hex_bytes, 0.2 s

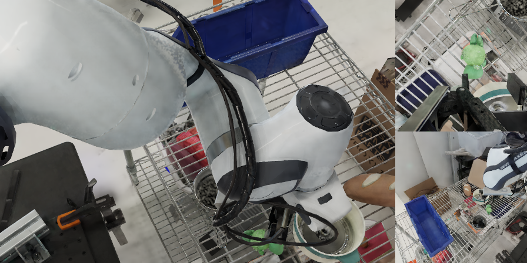R 137 812 323, -3 100 -1, 27 2 96, 53. Camera 904, 0 85 53, 100 0 0

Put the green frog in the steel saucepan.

8387E77F17F97F0806687
